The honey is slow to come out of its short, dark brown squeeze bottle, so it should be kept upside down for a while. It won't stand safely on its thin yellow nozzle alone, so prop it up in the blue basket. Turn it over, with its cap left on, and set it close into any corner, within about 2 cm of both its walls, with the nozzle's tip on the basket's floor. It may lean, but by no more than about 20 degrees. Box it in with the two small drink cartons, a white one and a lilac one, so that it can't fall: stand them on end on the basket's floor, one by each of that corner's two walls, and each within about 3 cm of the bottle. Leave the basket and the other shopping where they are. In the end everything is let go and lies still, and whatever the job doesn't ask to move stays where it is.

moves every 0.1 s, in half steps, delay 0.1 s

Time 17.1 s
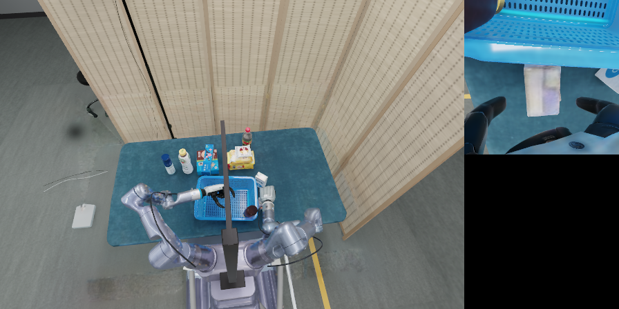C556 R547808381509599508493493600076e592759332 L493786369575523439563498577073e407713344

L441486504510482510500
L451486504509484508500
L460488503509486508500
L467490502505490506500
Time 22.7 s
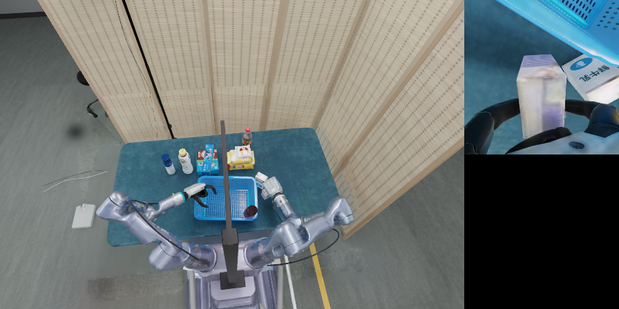C556 R553798391506597525449481584037e610722330 L472782369581543459547495588073e395701330

R496442511499458488490
R482446509499458488490
R475454506500460487490
R457464502498460491490
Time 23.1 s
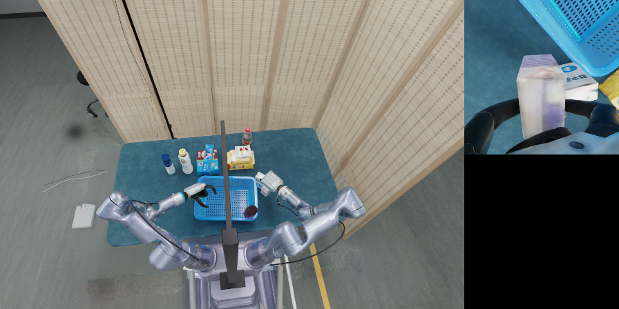C556 R549787393503597524427486566037e609700329 L472782369581543459547495588074e395701330

R448472501498460491490
R440482500500458493490
R434490499499460496490
R435506496499460496490
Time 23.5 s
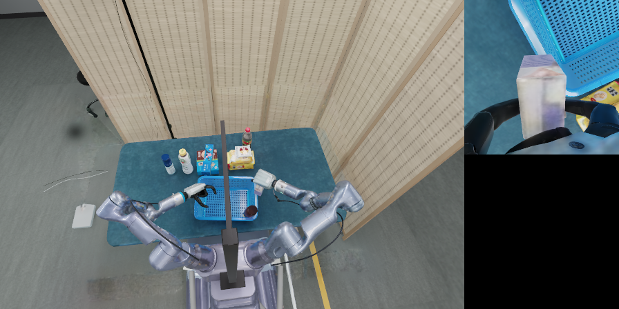C556 R537782392499598522410490543037e604692333 L472782369581543459547495588074e395701330

R432516493498460497490
R459512495499476498490
R462520496499474498490
R454536492494468499490
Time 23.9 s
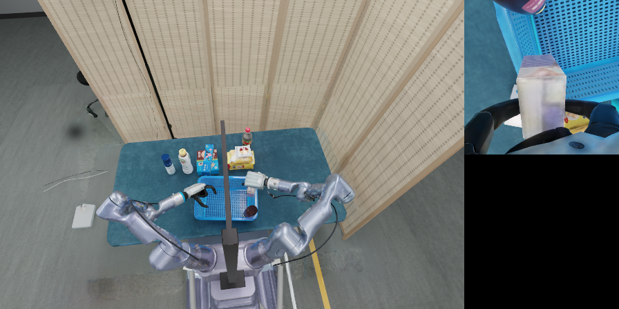C556 R526784390496598519403492522037e599694341 L472782369581543459547495588074e395701330

R465524493499476498490
R471532491497476500490
R470552490493470500490
R476542491497476500490
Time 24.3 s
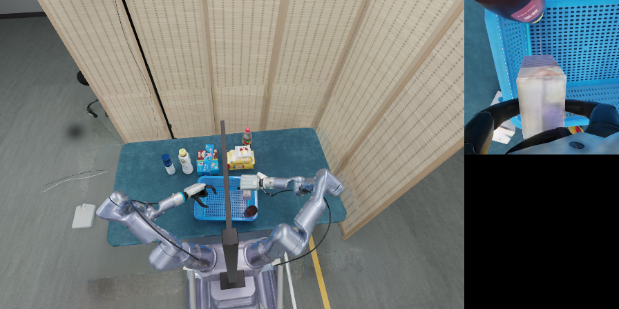C556 R519791388493599515400493503037e593699349 L472782369581543459547495588074e395701330

R480542490497478500490
R480554490496474501490
R486544491496480501490
R490536490496486501490
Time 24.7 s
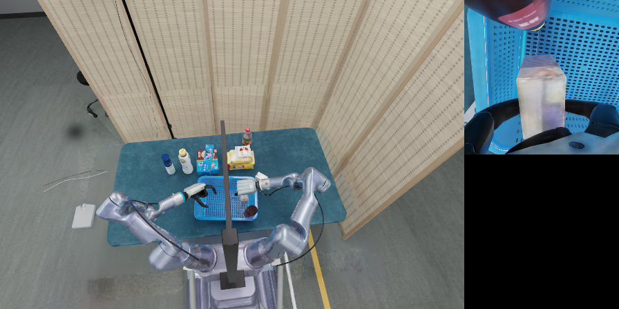C556 R515801386492599511401493486037e586709357 L472782369581543459547495588074e395701330

R494538495497488500490
R494540492497488500490
R495522496498492501490
R499518496
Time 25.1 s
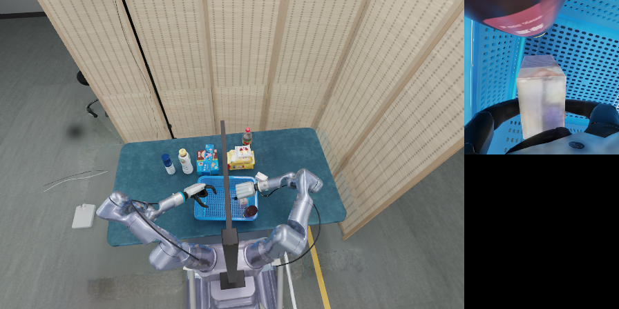C556 R514808385491599508403493477037e582716360 L472782369581543459547495588074e395701330

R504518495
R506518495
R506514498
R503510500
